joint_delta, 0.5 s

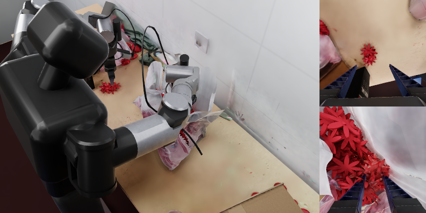R joints -84 -14 68 -43 -74 65 -119, 502 26 96, 18 22 -96, 96 -26 12, 48. L joints -53 79 -64 -87 87 68 87, 356 399 101, 1 0 -100, -34 -94 0, 102. Camera -114 -619 1141, 40 52 -75, 80 -61 0

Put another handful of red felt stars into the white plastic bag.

R500500500500500500500462 L505500498509502495508499
